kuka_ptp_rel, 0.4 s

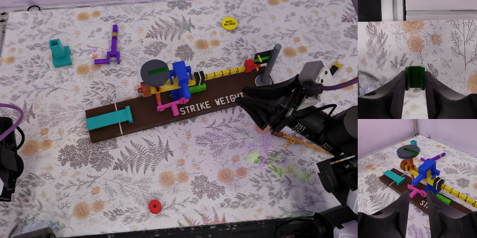R joints 13 47 19 37 -39 11, 258 -130 245, 61 78 12, 79 -61 -8, 26. L joints 10 61 35 -53 -42 -74, 154 425 70, 2 67 -74, 100 -1 1, 24. Camera -47 19 813, 42 -2 -91, -7 -100 -1

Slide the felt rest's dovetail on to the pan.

R: PTP_REL {A1 -0.15, A2 2.11, A3 0.53, A4 0.53, A5 -0.34, A6 -0.24}
R: GRIP(25.8)
L: PTP_REL {A1 -8.69, A2 9.71, A3 23.92, A4 -8.31, A5 12.84, A6 18.80}
L: GRIP(0.0)
